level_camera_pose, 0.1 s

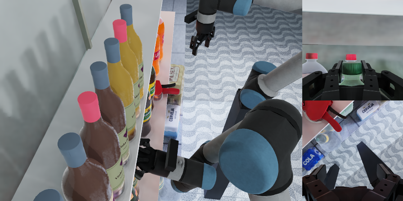R 232 674 955, 2 100 1, 72 -2 69, 85. L -94 645 393, -95 -28 15, 16 0 99, 30. Camera 982, 0 73 68, 100 0 0
R558668489502600501572498569085 L477661348405472515516500599030

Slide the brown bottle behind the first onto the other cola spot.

L477663348405473516516500599062
